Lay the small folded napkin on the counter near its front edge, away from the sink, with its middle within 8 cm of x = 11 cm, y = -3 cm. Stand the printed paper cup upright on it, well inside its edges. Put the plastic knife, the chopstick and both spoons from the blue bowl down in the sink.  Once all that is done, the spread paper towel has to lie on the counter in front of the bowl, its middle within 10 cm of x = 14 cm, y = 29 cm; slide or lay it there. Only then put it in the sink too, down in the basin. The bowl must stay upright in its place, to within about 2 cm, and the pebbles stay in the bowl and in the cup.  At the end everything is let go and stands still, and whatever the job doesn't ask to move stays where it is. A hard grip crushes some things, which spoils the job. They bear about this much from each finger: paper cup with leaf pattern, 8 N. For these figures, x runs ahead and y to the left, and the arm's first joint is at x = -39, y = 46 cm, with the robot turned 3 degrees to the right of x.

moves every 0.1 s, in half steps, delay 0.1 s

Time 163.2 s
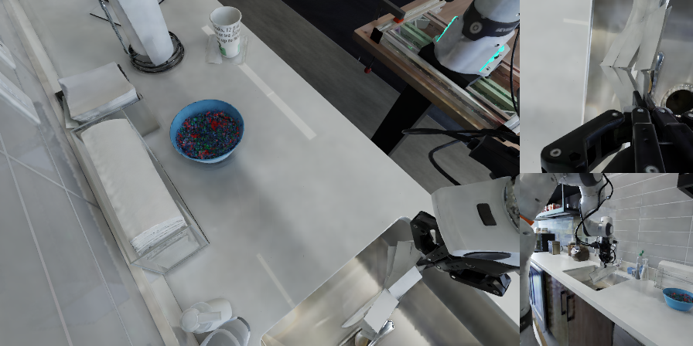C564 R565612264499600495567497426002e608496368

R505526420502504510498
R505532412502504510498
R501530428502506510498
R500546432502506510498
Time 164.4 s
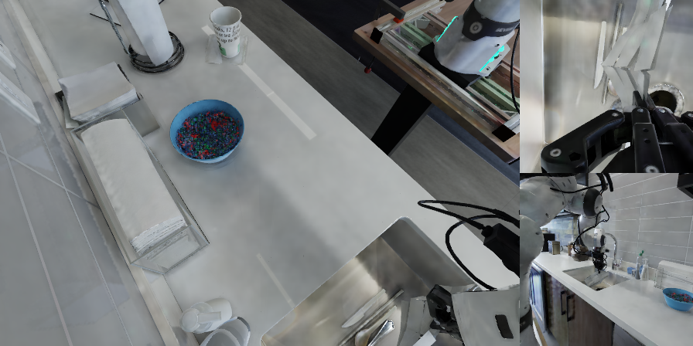C564 R574633243499600496567498426002e606517350

R479586473498504510498
R479594477498504510498
R481578479498504512498
R481582479496504512498
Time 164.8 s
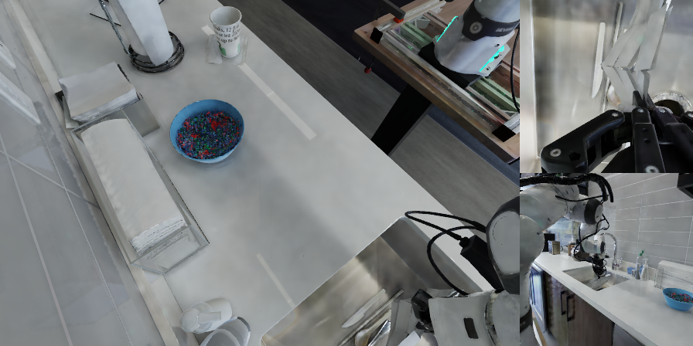C564 R574645242499600496567498425002e605525346

R483586479496504512498
R483592479496504510498
R483580479498502510498
R481574479498502510498
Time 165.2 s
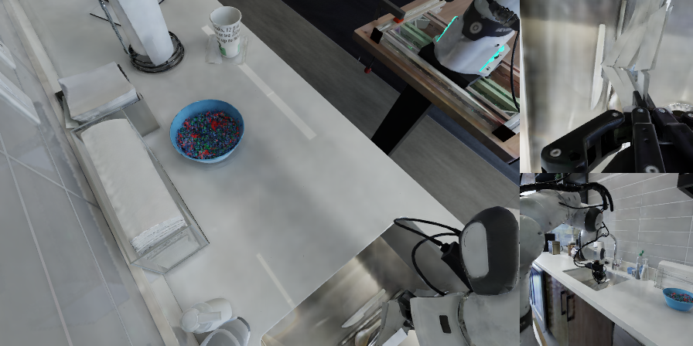C564 R574657242499600496566498425002e605532344

R481564477496502512498
R481556477496502512498
R483548479496502512498
R483542481498502512498
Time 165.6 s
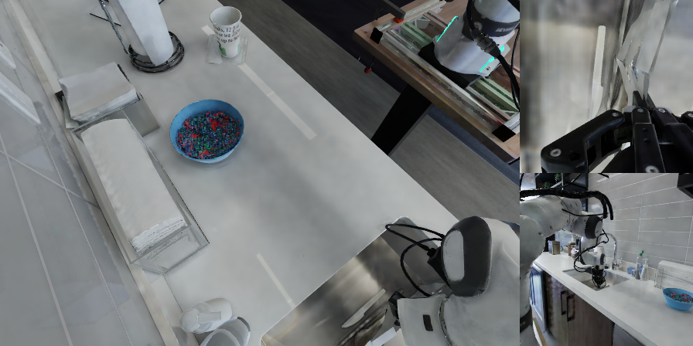C564 R574666242499600496566498425002e605540342

R483536481498502510498
R483532481498502510498
R483530483498502510498
R484528485498502510498
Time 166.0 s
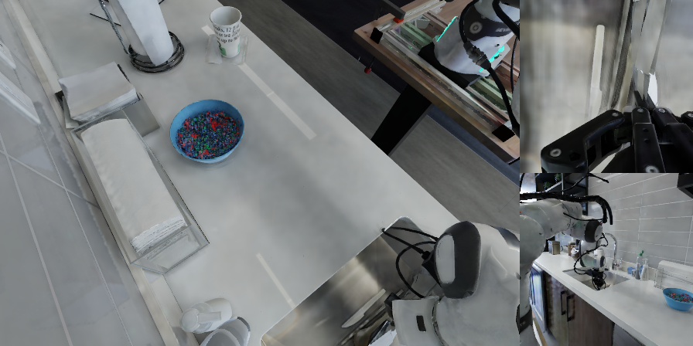C564 R574670241499600496566498425002e605543342

R484528487498500510498
R484524487498500512498
R484518487498500512498
R484514485498500512498
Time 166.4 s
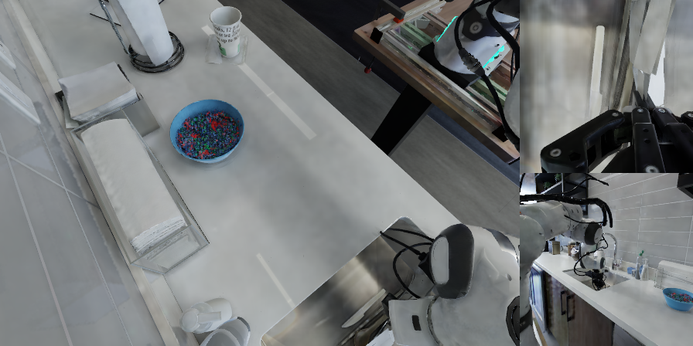C564 R574672241499600496566498425002e605546341

R484510485496500510498
R484508485496500510498
R484508487498502510498
R488508492498502508498
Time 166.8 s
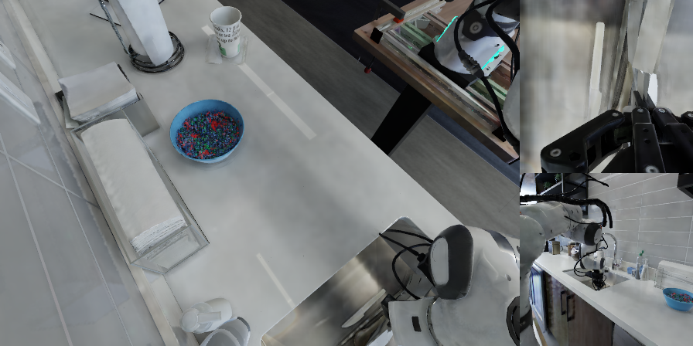C564 R573673241497600495566498425002e605547341

R494506492498502506498
R498504496
hold
hold
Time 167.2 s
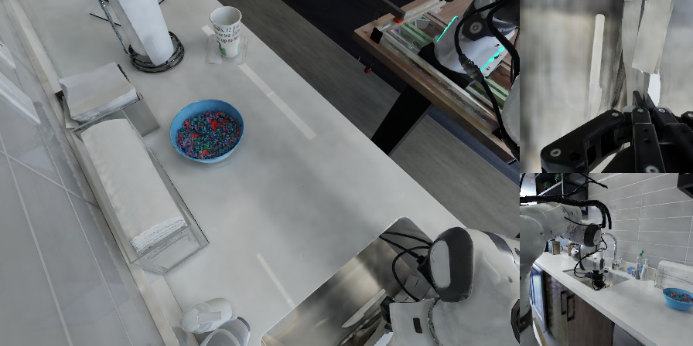C564 R572674239494600494566500425002e606548341

hold
hold
hold
hold
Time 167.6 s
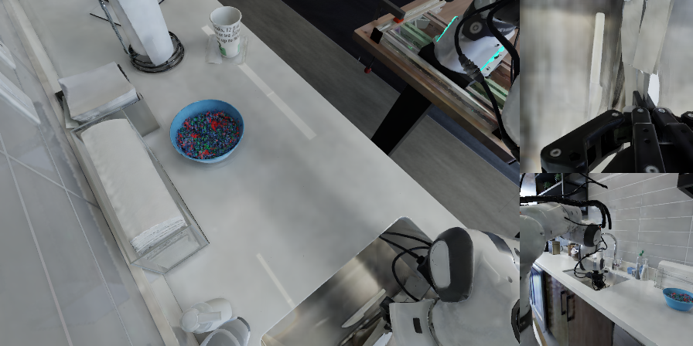C564 R572674239494600494565500424002e606548340

hold
hold
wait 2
R500498502502500500540
R500498502502500500540
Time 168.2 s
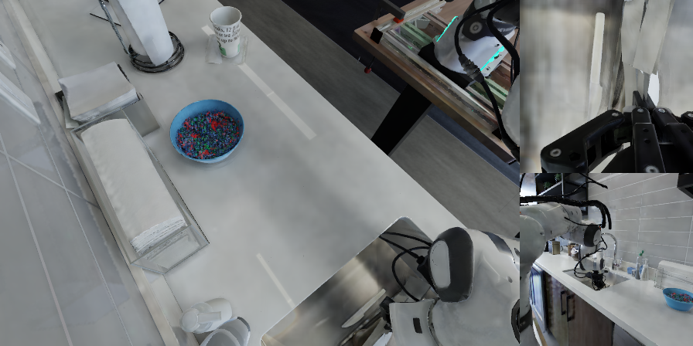C564 R572674239494600494565500424003e606548340

R500498502502500500540
R500498502502500500540
R500498502502500500540
R500498502502500500540
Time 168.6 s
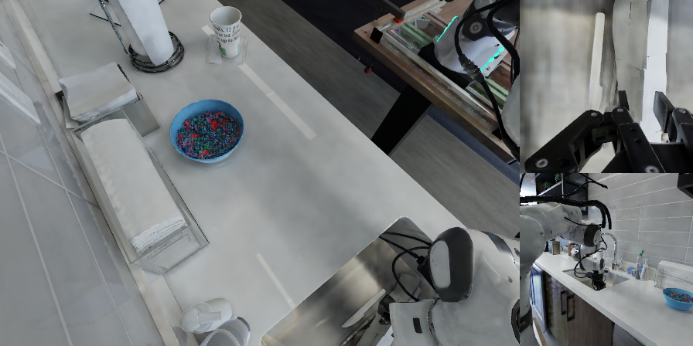C564 R572674239494600494565500424035e606548340

R500498502502500500540
R500498502502500500540
R500498502502500500532
R500498502500500500523
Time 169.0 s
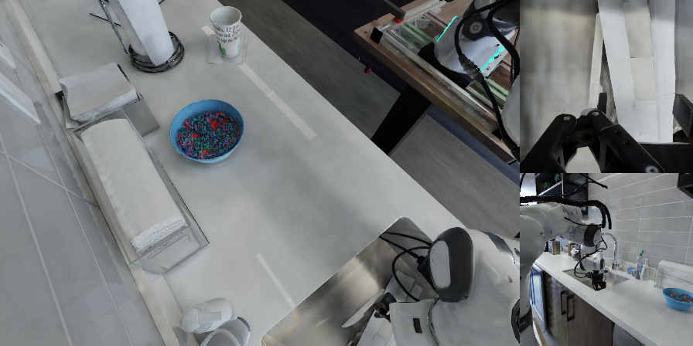C564 R572674239494600494565500424073e606548340

R502500500500500500515
R502500500500500500506
hold
hold
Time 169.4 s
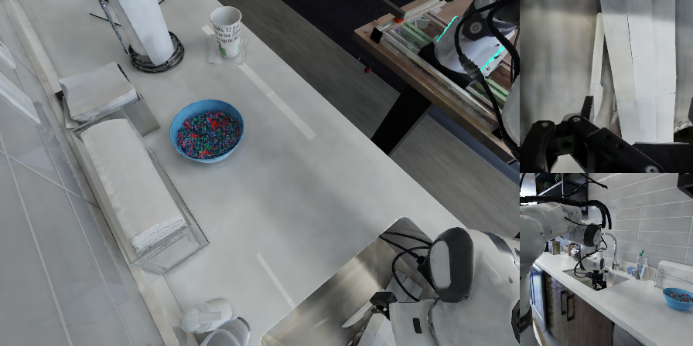C564 R572674239494600495565500424088e606548340

hold
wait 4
R500456502
R500414502
R500374508502502498500
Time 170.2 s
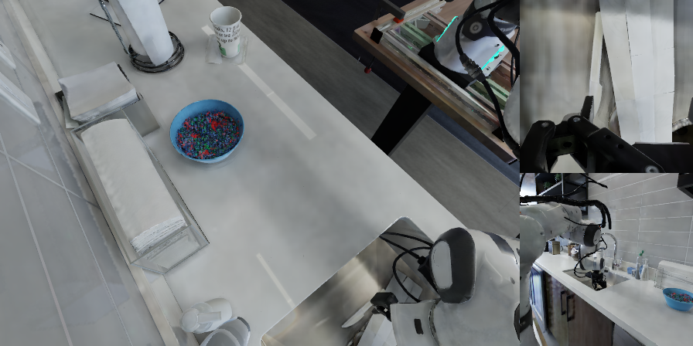C564 R571672239493600494565500424088e606546341

R501352516504504494500
R505346524504504492500
R509350528504506490500
R513356538504506488500
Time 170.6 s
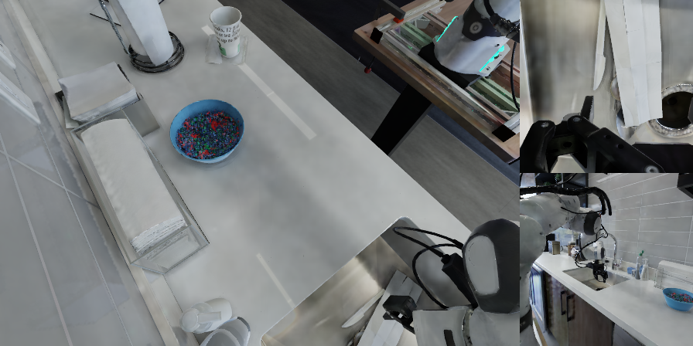C564 R569651237491600495564502423088e606533343

R516362545504506486500
R518368559504506486500
R518372571502506486500
R519380587502504486500
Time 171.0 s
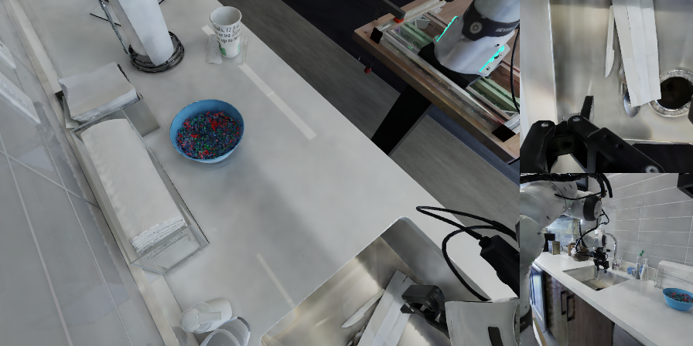C564 R568630242493600498561503421088e607519349

R521386599502504486500
R522394613502502486500
R524398621502500486500
R525432593500498488500
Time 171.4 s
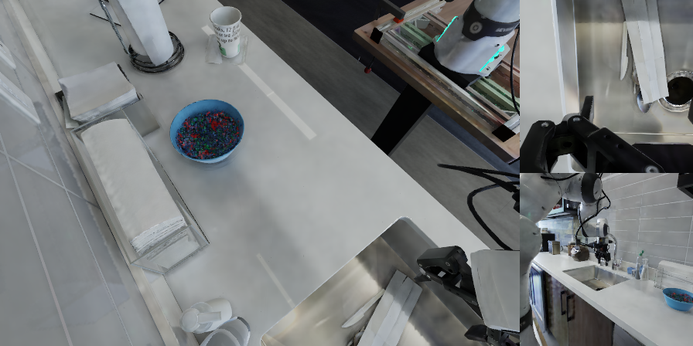C564 R567612253496600500558503418088e608504358

R526462561498496492500
R527488531498496492500
R526502513496494492500
R522506503496496492500
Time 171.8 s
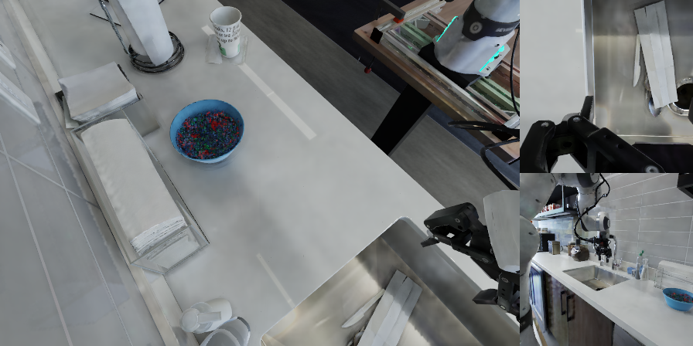C564 R568605263497600502557504418088e611495366

R516504499494496492500
R510500494494496494500
R504496494494498496500
R500496496
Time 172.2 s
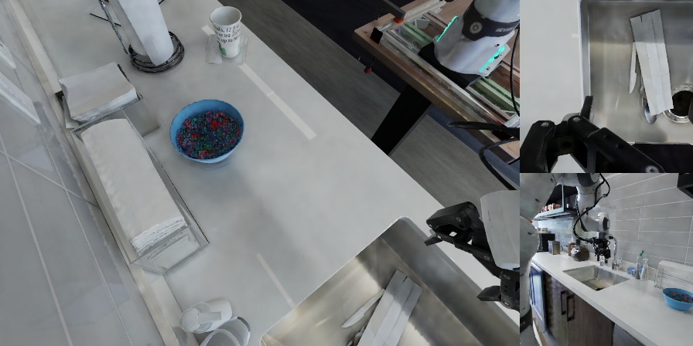C564 R570606263501600501558501419088e611495366

R500498496
hold
hold
hold
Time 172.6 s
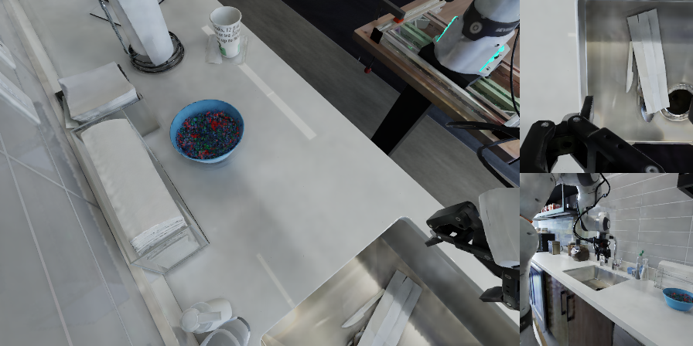C564 R570605263501600500559499419088e610494367

hold
hold
hold
hold
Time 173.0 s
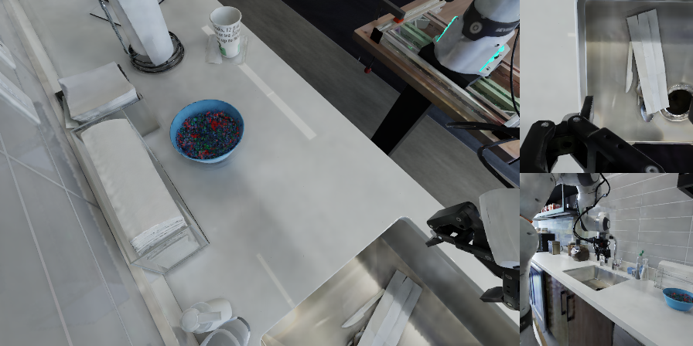C564 R570605263501600500559499419088e610494367

hold
hold
hold
hold
